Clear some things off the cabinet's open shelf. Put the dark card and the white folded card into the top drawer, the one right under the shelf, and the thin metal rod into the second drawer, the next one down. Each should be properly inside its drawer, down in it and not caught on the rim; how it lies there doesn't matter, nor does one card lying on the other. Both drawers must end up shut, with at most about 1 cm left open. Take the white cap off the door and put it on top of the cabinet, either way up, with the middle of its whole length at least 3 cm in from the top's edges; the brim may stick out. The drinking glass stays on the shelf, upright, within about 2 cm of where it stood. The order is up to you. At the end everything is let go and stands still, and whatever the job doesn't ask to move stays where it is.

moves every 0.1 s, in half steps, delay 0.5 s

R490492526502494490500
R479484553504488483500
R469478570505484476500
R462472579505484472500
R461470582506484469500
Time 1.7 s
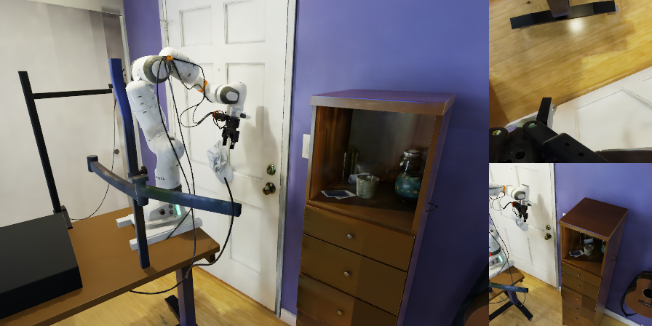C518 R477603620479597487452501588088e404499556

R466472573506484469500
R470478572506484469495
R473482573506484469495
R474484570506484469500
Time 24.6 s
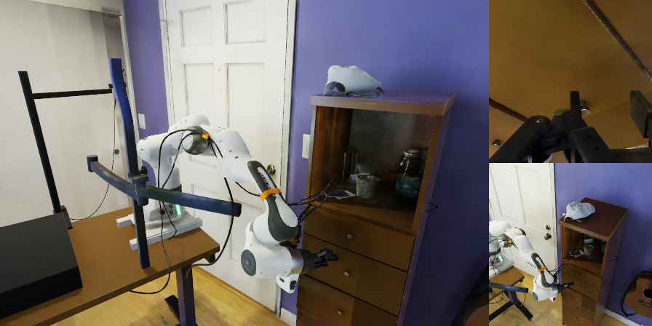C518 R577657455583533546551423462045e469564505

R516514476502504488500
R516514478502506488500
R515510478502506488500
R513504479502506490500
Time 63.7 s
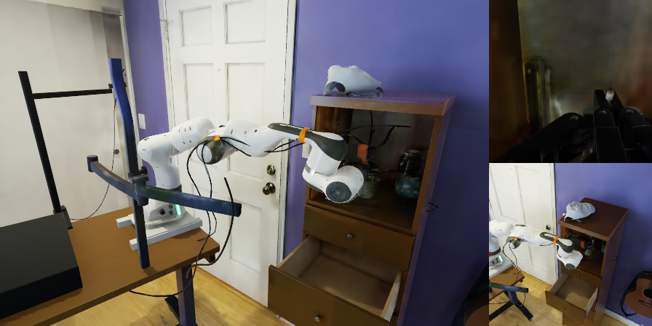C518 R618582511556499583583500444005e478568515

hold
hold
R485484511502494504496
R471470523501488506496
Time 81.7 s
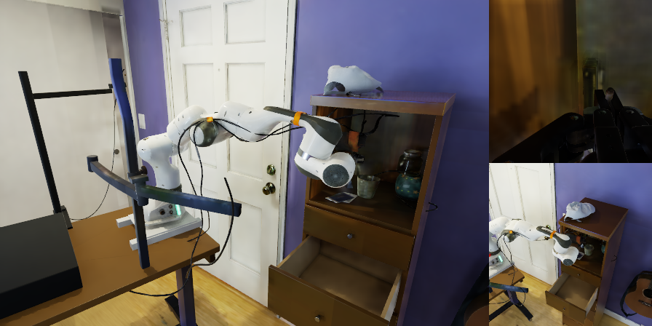C518 R602576514543507590590504456005e473552515

R493490494505496502496
R498486490508498503496
R509482485511498506496
R518480486515498509496
R530482500517498508496
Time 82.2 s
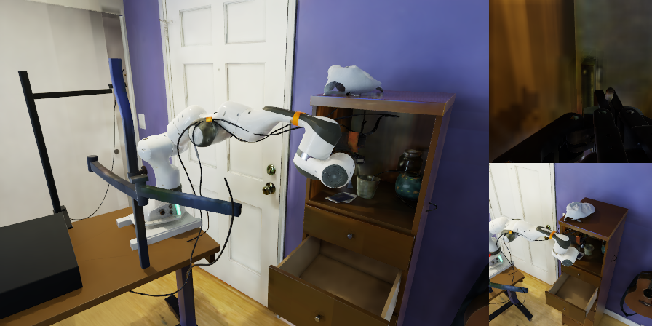C518 R601576513543507590590504456005e473552514

R539488516515500504496
R543494529514500503496
R545496539512500502496
R548496540509502501496
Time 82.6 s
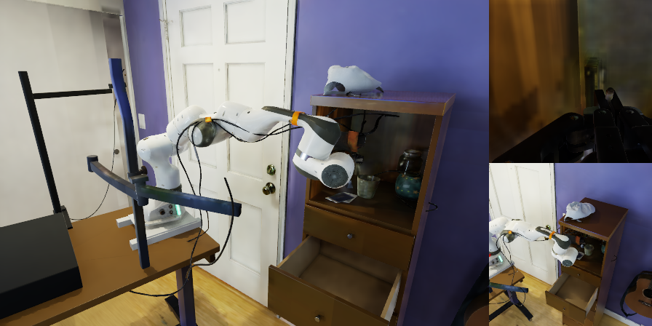C518 R600574512542507590590507457005e473553514

R549494533508506499496
R546494526508506499496
R538494512508506499496
R534494507509506501496
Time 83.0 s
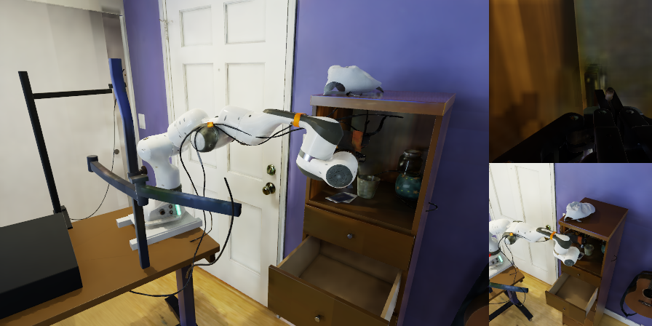C518 R603574516540504591591510460005e475557514

R532494504509508501496
R535494505508508499496
R534494509506508499496
R535496511507506501496
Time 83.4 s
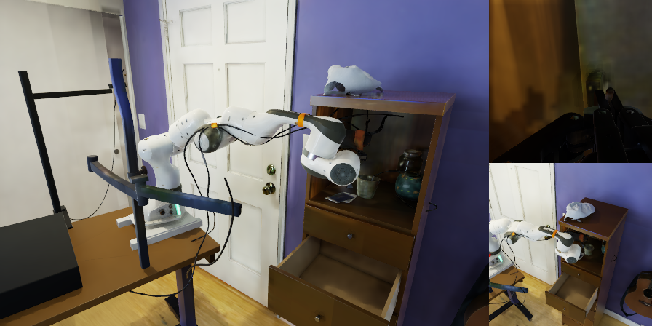C518 R607574522539504592591510460005e476557517

R533496512509506501496e511524506
R531496506509506501496
R528496499509506501496
R524496494507506501496
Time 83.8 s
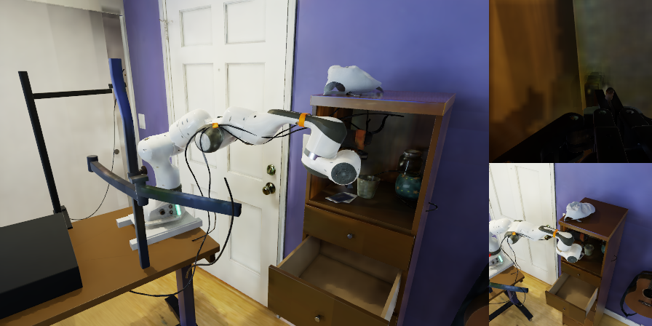C518 R608574523540504592591510460005e477557517

R523494492507506501496
R523494492506506499496
R523494492506506499496
R521494493506506499496
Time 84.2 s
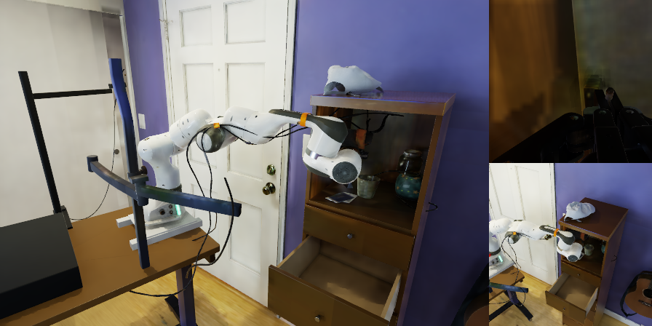C518 R609574526540503592591510460005e477558518

R515494496504504500496
R510496498
R504496498
R502496499
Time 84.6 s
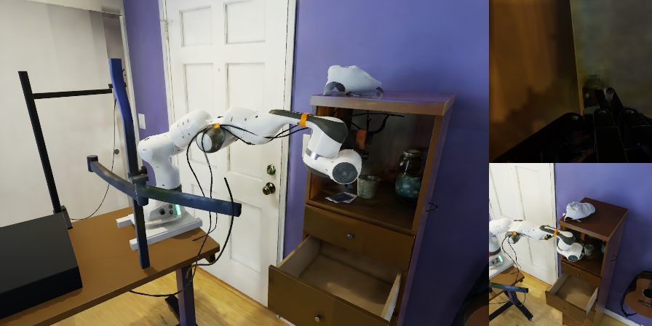C518 R610574525541503591591511459005e478558518

hold
hold
hold
hold
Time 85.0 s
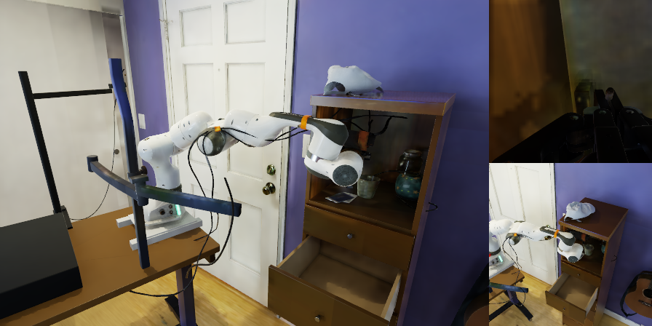C518 R612574525543501590590512458005e478560518

hold
hold
hold
hold
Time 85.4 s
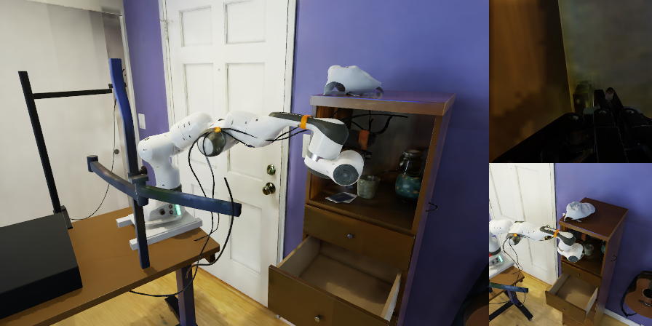C518 R613573525543501590590512458005e479561518

R506504513
R515506524
R514506522
R510506518
R503516507
R499526498
R498538494
R496544495
R491544493
R486540493498498496496
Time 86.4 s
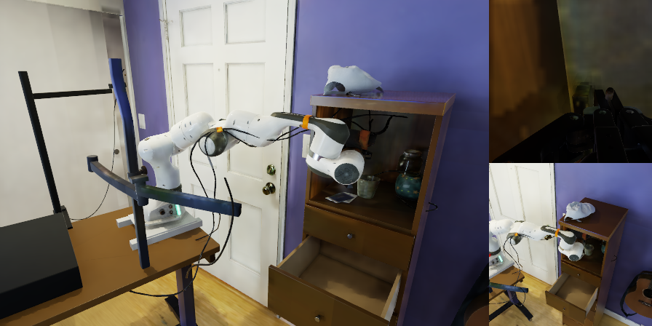C518 R614574528542501591590512458005e479562519

R477526488498496496496
R470514487499494498496
R462506484499492498496
R456504484499492498496
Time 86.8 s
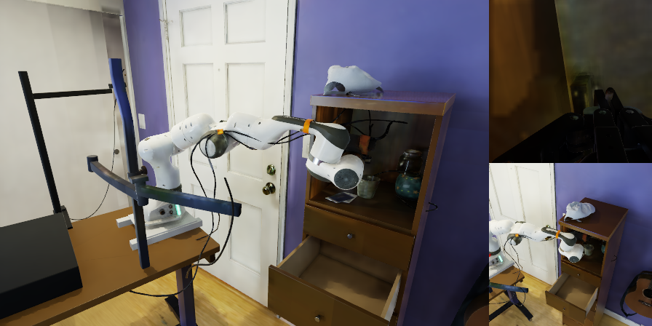C518 R615580528543501590590514458005e480563519

R453504481500492500496
R453506481498492501496
R458504488497492499496
R465502495497492499496
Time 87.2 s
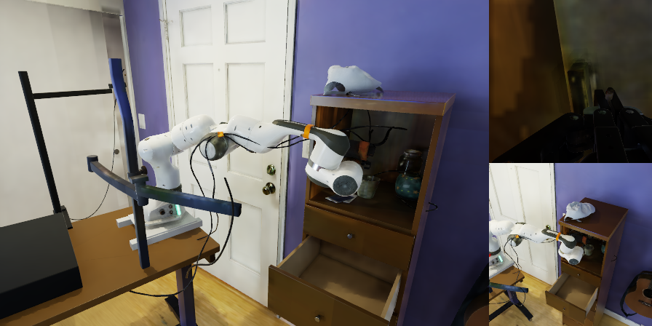C518 R614583526543500590589514458005e480565518

R474500490495496498496
R481500482494500496496
R487500471494502496496
R490500463494504496496
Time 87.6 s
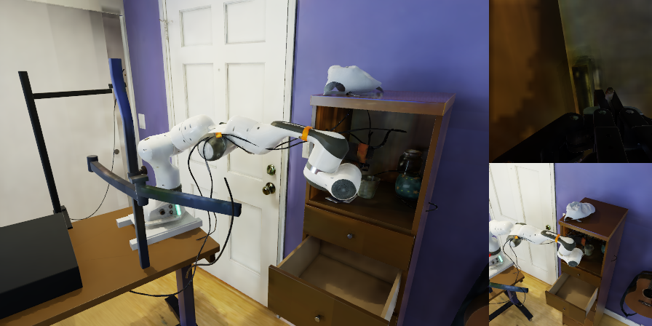C518 R611583523542499591590516459005e479565517

R497500458494508496496
R503500455494508496496
R502502469494506496496
R500502480494504496496
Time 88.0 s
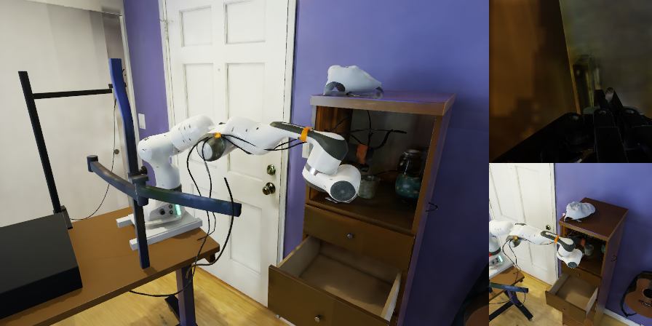C518 R610583521543499591590515458005e478565516

R492504482
R482502479
R473502472
R467502469
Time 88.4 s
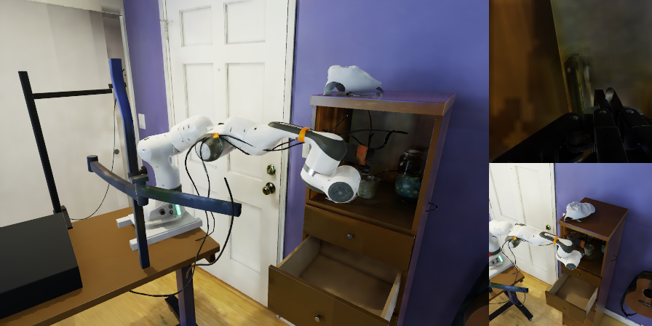C518 R610583516546500589588514454005e477565515

R461502469
R455500471
R458498483497494497496
R458496488497494497496
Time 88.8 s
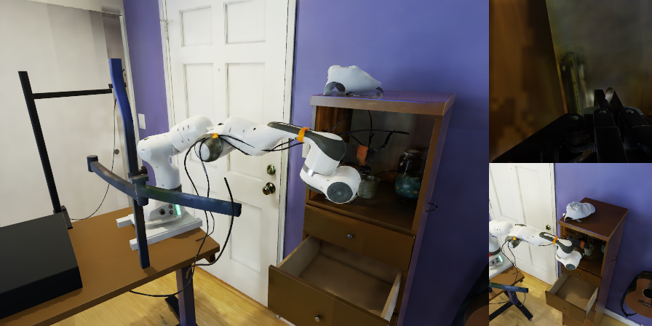C518 R610583513547501588587514453005e477565514

R459496491497494497496
R459496491497494497496
R461496495497494499496
R461496495497494499496
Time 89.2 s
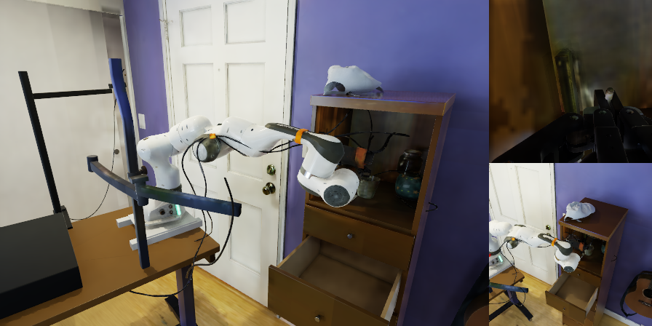C518 R608584508549500587586514452005e475565512

R461498495497494499496
R458498494497494497496
R458498494497494497496
R462496497497494497496
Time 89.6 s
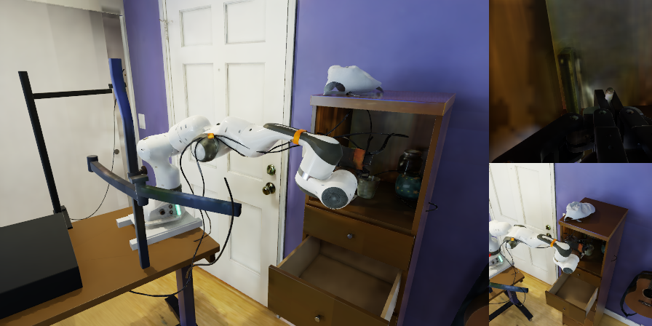C518 R606584506549500587587514452005e474564511

R467496499496494500496
R470496502496494500496
R472496506496494500496
R472498506496494500496
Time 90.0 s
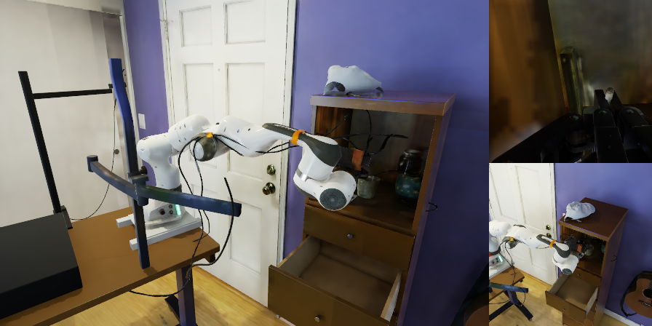C518 R604584505549500587587514452005e474563510

R472498506496494500496
R476500504
R482502503
R488504503
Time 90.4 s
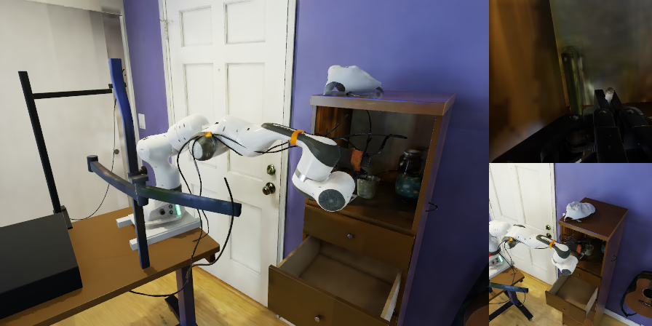C518 R603584504549500587587514452005e473562510

R495506504
R501506502
R503504501
hold
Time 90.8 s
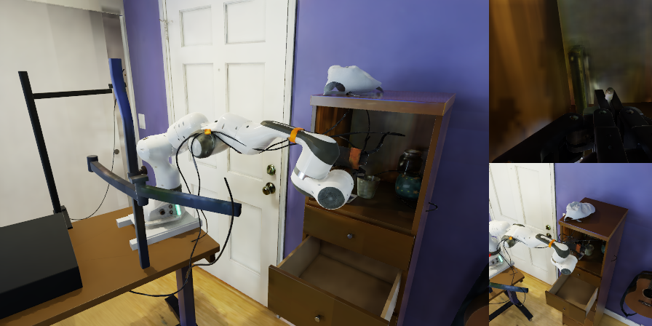C518 R600583504547501588588512454005e472560510

R504500500
R504498500
R504498500
R504498500
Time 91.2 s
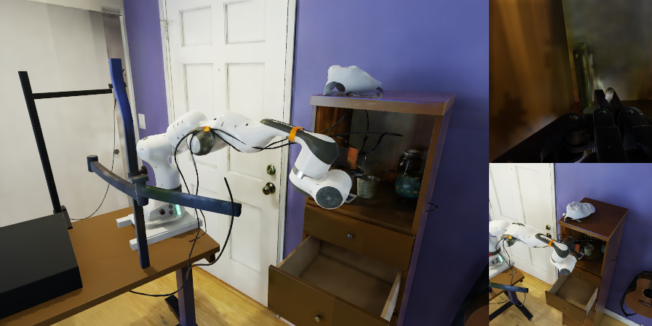C518 R599584505546501589588513454005e472558510

R504498500
R504498500
R504498500
R513482501
R522468499
R523450497504498498496
R522440495506496498496
R498456470504498498496
R473476446503500501496
R464492442
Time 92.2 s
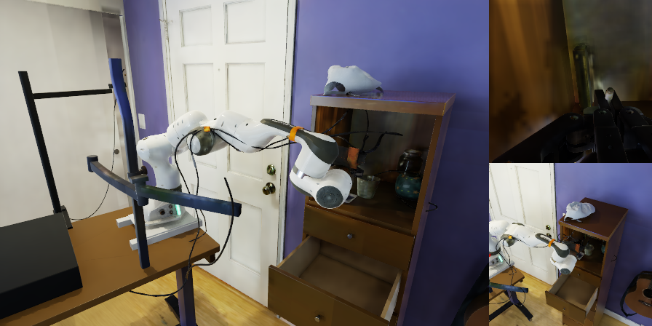C518 R600582505546502589588511454005e472559510

R451500427499502503496
R445504423495504504496
R451506436493504505496e475488478
R448508435490506507496
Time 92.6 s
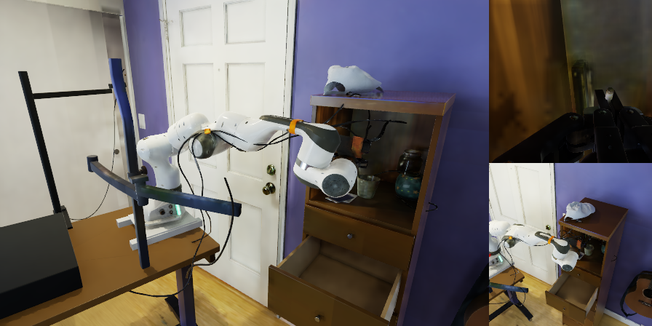C518 R601574504545502589589510455005e472561509

R444510435484506509496
R444510441483506507496
R438512437480510509496
R435516434477512512496
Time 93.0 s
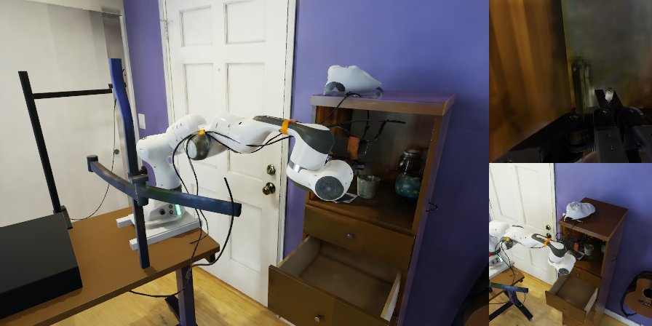C518 R594574493547503588587510453005e469561506

R436518438477514512496
R436520436475516513496
R441524438475518513496
R446524445477518512496
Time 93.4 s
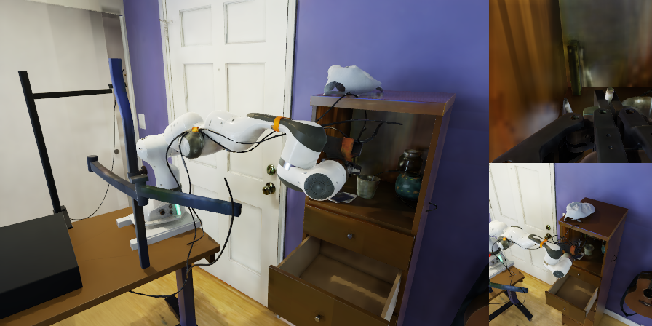C518 R588575483550512586585508449005e465558503

R460518463484516509496
R466518471488514507496
R472518475488512507496
R473520477488512507496
